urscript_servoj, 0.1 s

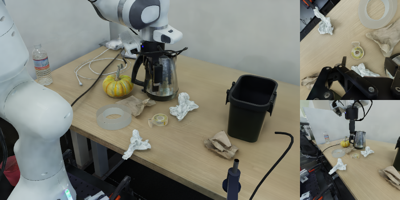R joints -5 -13 -5 -143 0 129 32, 424 -77 158, -6 2 -100, 68 73 -3, 84. Camera -353 -562 695, 71 45 -55, 53 -85 -1
servoj([-0.0951, -0.2306, -0.0871, -2.5024, -0.0075, 2.2449, 0.5520])
rq_move(10)

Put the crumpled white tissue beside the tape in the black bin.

servoj([-0.1198, -0.2603, -0.0982, -2.5887, -0.0217, 2.2941, 0.5880])
rq_move(1)
